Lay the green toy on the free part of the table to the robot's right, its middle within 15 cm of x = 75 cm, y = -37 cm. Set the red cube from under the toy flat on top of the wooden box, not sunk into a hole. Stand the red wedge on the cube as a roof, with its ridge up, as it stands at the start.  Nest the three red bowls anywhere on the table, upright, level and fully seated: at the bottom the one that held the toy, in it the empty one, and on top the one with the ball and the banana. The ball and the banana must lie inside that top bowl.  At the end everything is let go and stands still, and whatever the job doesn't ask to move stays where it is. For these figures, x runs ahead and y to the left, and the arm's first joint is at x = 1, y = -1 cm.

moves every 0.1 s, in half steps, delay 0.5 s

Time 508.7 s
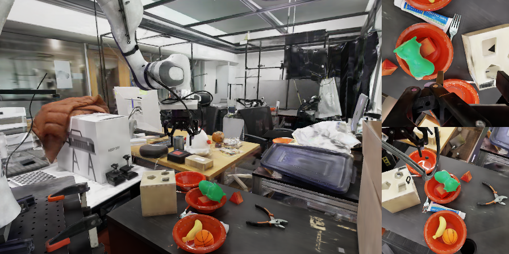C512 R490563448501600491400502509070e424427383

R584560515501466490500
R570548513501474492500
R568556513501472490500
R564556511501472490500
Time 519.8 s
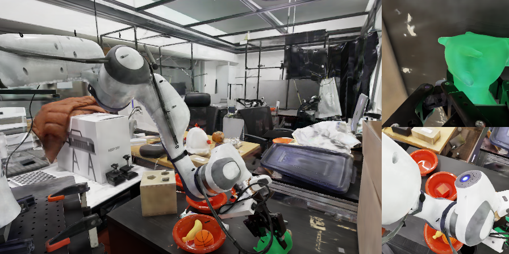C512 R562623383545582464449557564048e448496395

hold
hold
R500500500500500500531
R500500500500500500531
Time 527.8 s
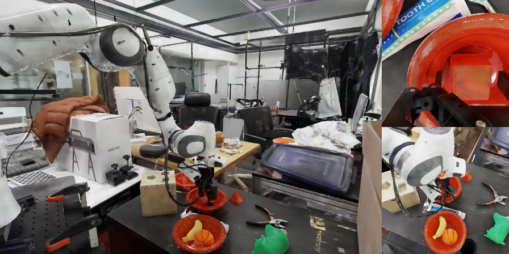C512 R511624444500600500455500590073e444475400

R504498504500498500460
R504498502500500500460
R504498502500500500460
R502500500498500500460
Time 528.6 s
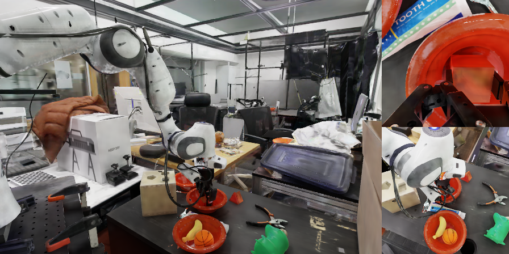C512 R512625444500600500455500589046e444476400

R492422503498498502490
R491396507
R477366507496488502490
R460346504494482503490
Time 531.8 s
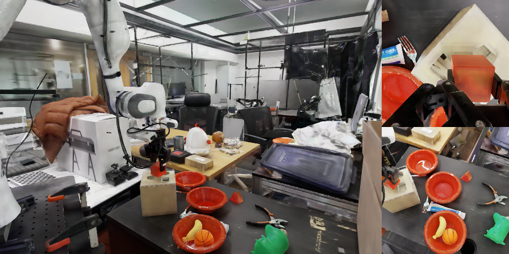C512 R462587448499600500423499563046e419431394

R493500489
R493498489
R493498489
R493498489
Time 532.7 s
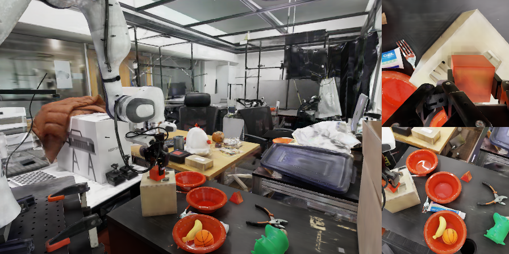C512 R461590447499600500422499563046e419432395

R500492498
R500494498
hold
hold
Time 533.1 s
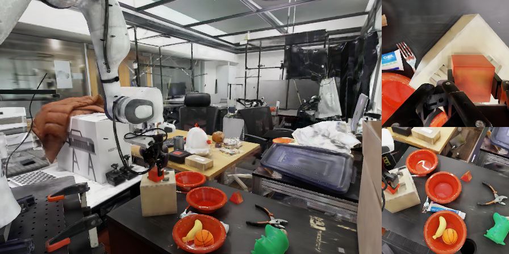C512 R460590446500600500422499562046e419432395

hold
hold
R502502500498502500528
R502502500498502500528
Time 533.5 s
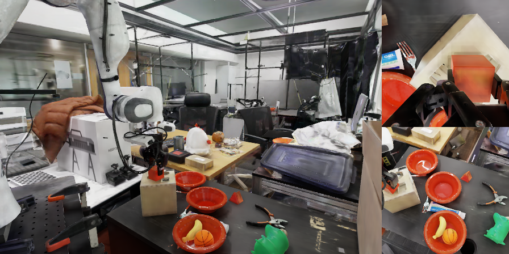C512 R460589446500600501422499562046e419431394

R500502500498502500528
R498502502498500500521
R498502502498500500511
hold
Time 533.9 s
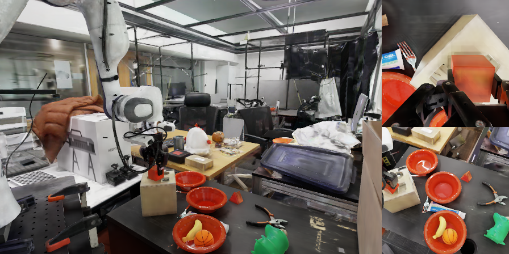C512 R460589445500600501422499563046e419431394

hold
hold
hold
hold
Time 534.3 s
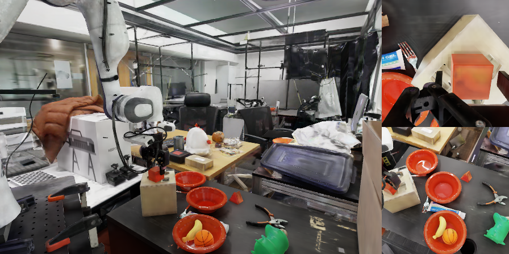C512 R460589445500600500422500563074e418431394

hold
hold
hold
R496478496
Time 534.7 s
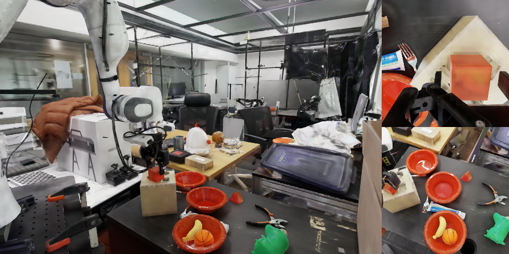C512 R460589445500600500422500563074e418431394

R493452491
R496424519497494494500
R499404546495486488500
R502424572495484487467
R503454588495482487467
R510488591495484488469
R516510571495488490480
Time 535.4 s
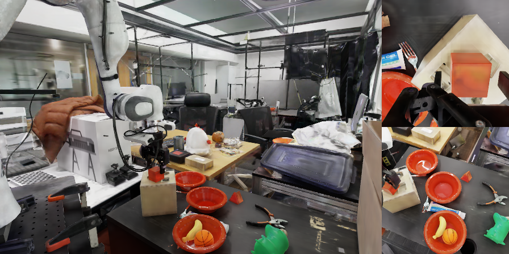C512 R461584447501600499421502561074e415429394

R520530572495488490490
R520540578493486489500
R520546590493484489500
R514542579495488490500
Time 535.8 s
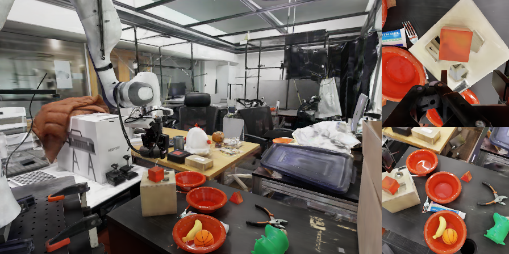C512 R461575459508600497416509554046e410427395

R515548581495486488500
R517552581495486487500
R517556587493484487500
R518564591493482487500
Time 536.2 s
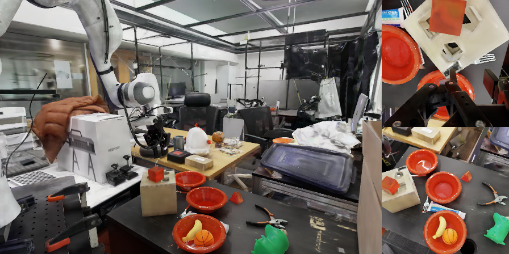C512 R463577468513599495414514548041e409432401

R518570593492482485500
R522574590492482485500
R523580582494482485500
R524580572495484487500
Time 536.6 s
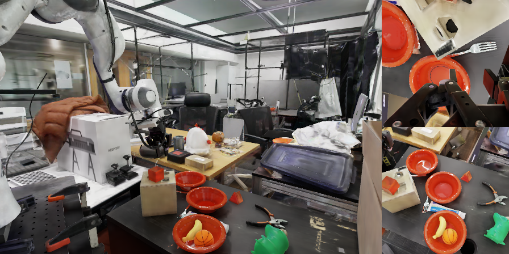C512 R464583481520598493411522540041e408442410

R524574560495486488500
R521564550495488490500
R518550540497490492500
R515544527497492494500
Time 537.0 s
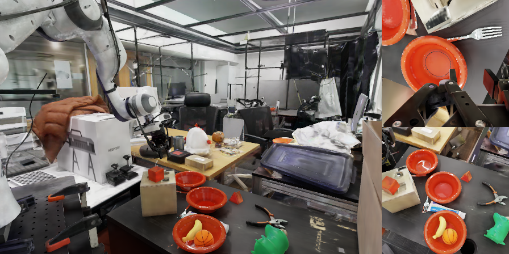C512 R466591492528596492410529531041e406453417

R512540515498492496500
R509536509498494498500
R507534505500494498500
R504532504
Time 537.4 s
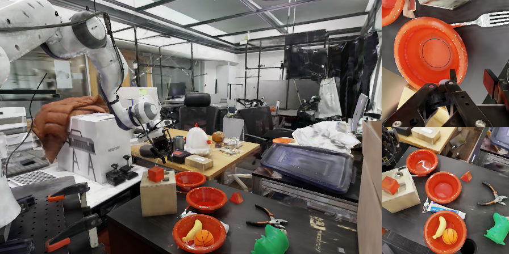C512 R469599498533594491410535525041e406463422

R502532504500494498500
R503532506500494498500
R501528508
R501524508
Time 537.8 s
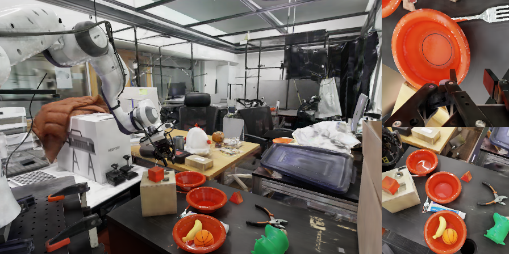C512 R470602499535593491410536523041e406467423

R499518508
R499516508
R499514506
R499512506
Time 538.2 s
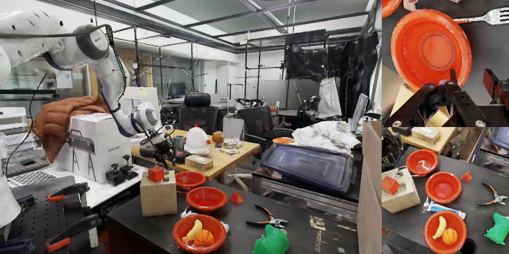C512 R471605498537593490410538521041e406470424

R498510504
R500506504
hold
hold
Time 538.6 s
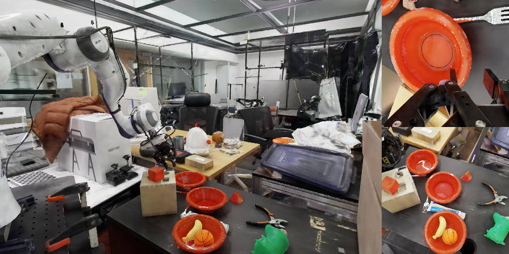C512 R471606499537592490410538521041e406471424

hold
hold
hold
hold
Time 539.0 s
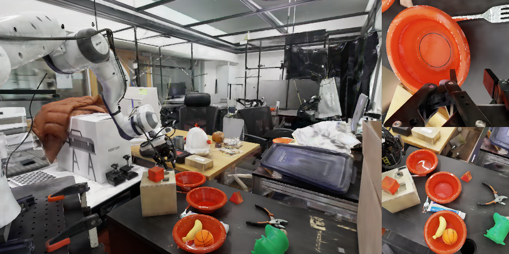C512 R471607499537593491410538521041e406472424

R508518503
R519538508
R523554504
R522562500
R516552498
R512544501
R508536501
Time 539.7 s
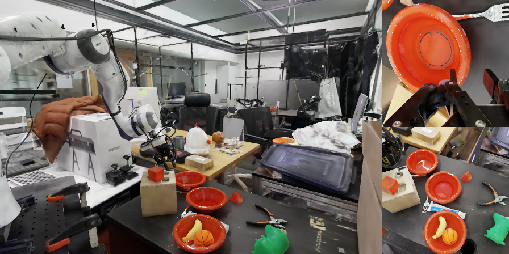C512 R472609500537592491410538520041e407475424

R506528501
R504524500
R504522498
R502518498
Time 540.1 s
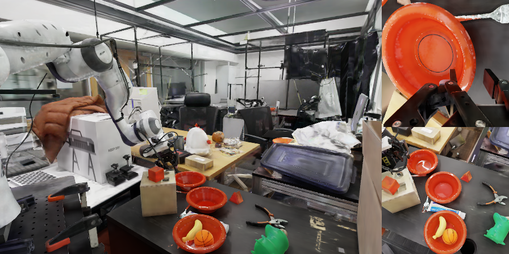C512 R474617498538592491410539520041e408480425

R500512496
R498508496
R498504498
R498504498
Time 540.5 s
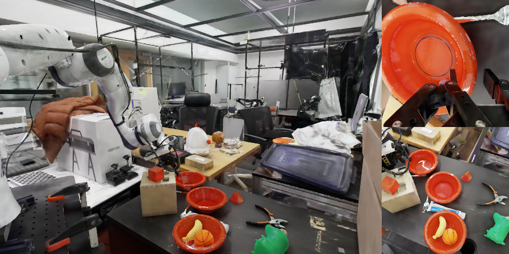C512 R475619498538592491410539520041e409483425

hold
R498502498
R500502500502502502460
R500502504502502502460
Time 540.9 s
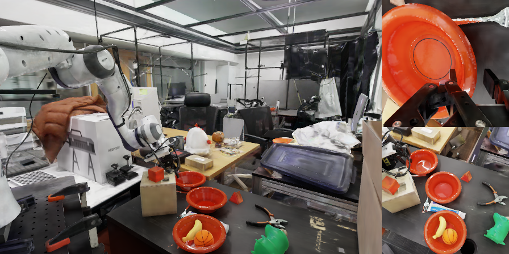C512 R475621497538592491410539520041e409484425

R500502502502502502462
R500504502500502502472
R500504502500502502483
R498504502500502502485
R498504502500502502485
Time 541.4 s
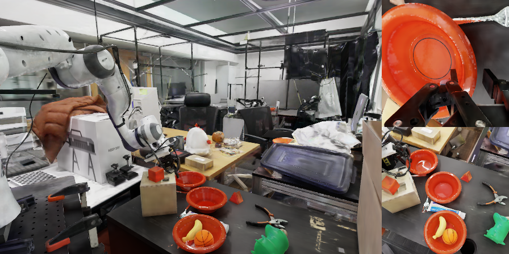C512 R475621498538592491410538520028e409484425

R498504502500502502485
hold
hold
R498504498
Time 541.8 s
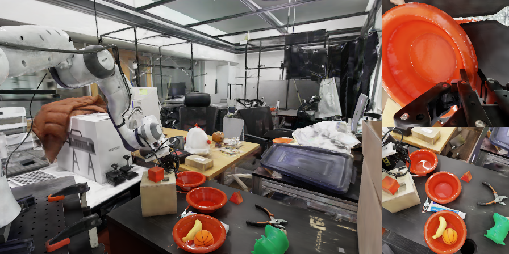C512 R475621498537592492410538520015e409484425

R498504498
R498504498
R498504498
R498504496
R498504496
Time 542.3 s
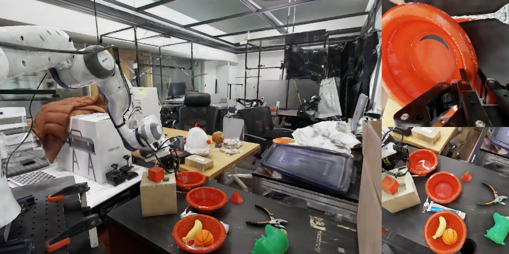C512 R476621498537592492410538521015e409484425

R491480489
R486454479
R486426481
R488398483500502500490
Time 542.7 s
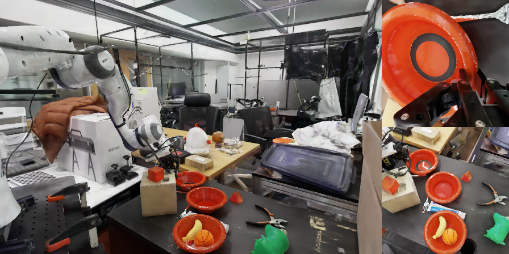C512 R476621498537593492410538521015e409484424

R496362480500512498490
R499340472498520498490
R509330449496530496490
R505368449496524496490
R511372436498528496490
R527384417497532494490
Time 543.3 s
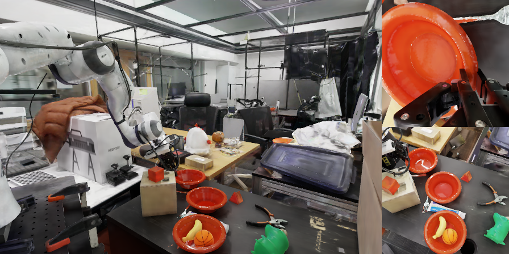C512 R476614498536593492410537522015e409478424

R544384399497536494490
R555404394497536494490
R555426396497534494490
R552448402500532496490
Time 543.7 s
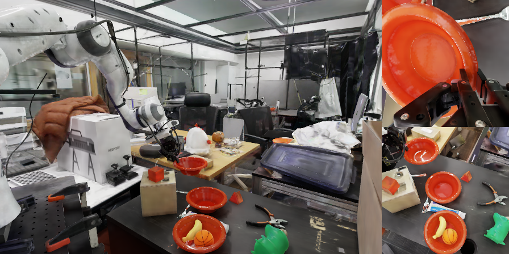C512 R479595496535593487412537531015e409464421

R551482412500530496490
R550508420500530496490
R551524428499530494490
R544544441499530494490
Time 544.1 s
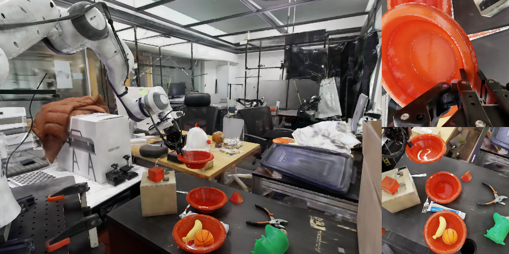C512 R488583485534592481418540542015e410456418

R537560452499530492490
R534570464501528492490
R526550479501522490490
R525552489501520490490
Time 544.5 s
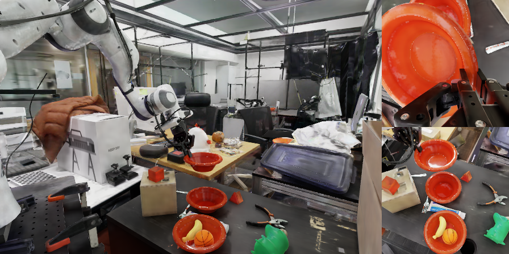C512 R496585473531592476424540551015e413455416

R522554498501522490490
R522554500501522490490
R522538500501518490490
R516530496501514490490
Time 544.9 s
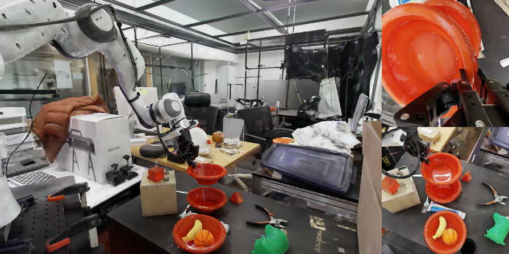C512 R500597465528591470431540560015e417463417

R512522495501512492490
R510516495501512492490
R510508497501510492490
R510504497501508492490
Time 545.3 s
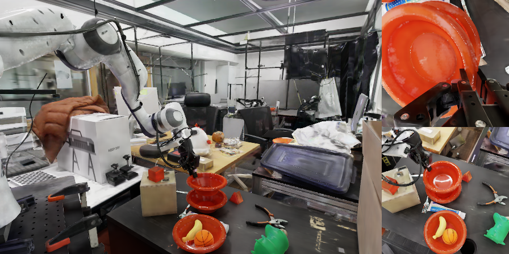C512 R500606465527591469435541564015e419470418

R510502499501506492490
R510502499501506492490
R510502499503506492490
R510502499503506492490
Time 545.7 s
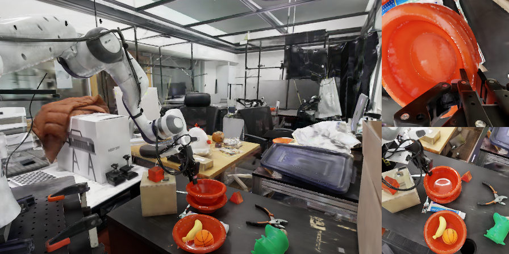C512 R500612463526591467437542566015e419476419

R510502501503506492490
R510496503503506492490
R511492505505504491490
R513488507505504491490
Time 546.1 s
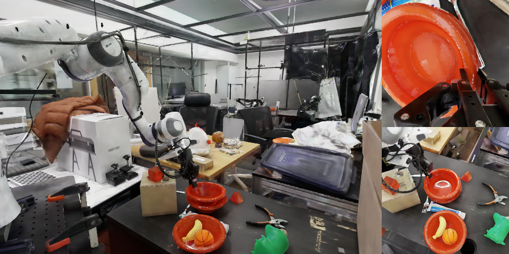C512 R499615462526591467438542566015e419478420

R513484505505504491490
R513484505503504494490
R513484505503506494490
R510484501503504494490
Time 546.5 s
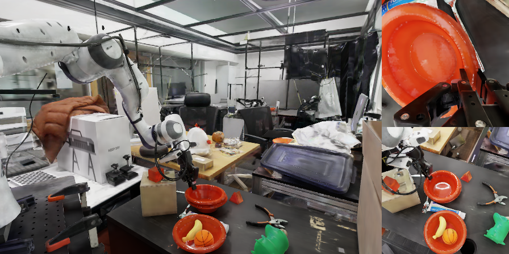C512 R499617462526591466438542566015e420479420

R510486501501502494490
R506488497
R500490496
R498490496
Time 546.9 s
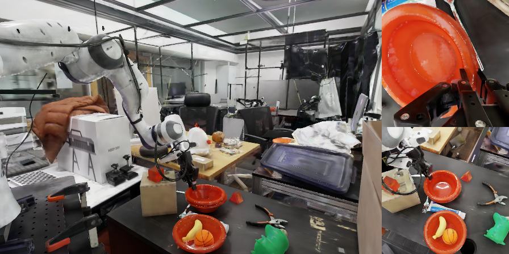C512 R499617462526591467439542567015e420479420

R496492496
R495494494
R495496494
R497498494
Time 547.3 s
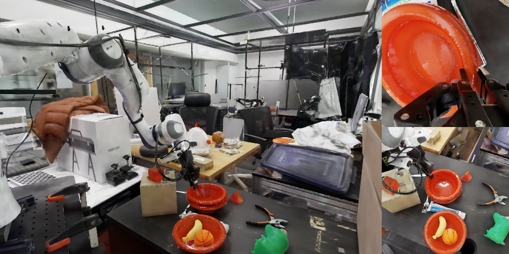C512 R501616463528591468441542569015e419479420

R500498496
hold
hold
hold
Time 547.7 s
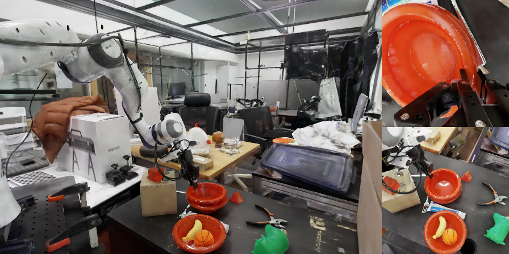C512 R500615463528590468441543568015e419478420

hold
hold
R500502502500500500521
R500502502500500500521
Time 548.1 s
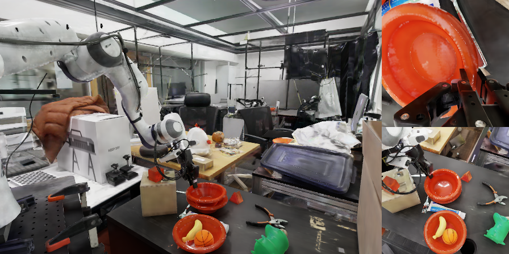C512 R500615462529590467441543568015e419478420

R500502502500500500521
R500502502500500500512
hold
hold
hold
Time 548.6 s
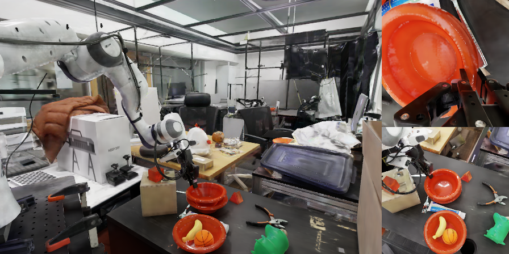C512 R500615462529590467441544568024e419478420

hold
hold
hold
hold
